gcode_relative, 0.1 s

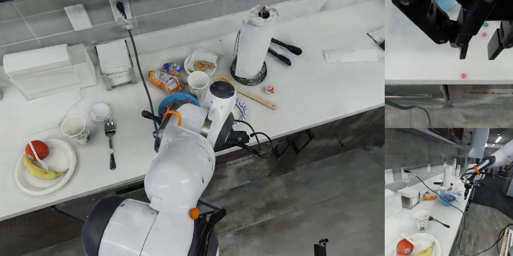R 532 -188 74, 0 1 -100, 30 -96 -1, 33. Camera 101 -113 1037, 45 0 -89, 1 -100 0

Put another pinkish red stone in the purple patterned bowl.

G91 G1 X0.0 Y0.0 Z0.0 A0.0 B0.0 C0.0 S32.0
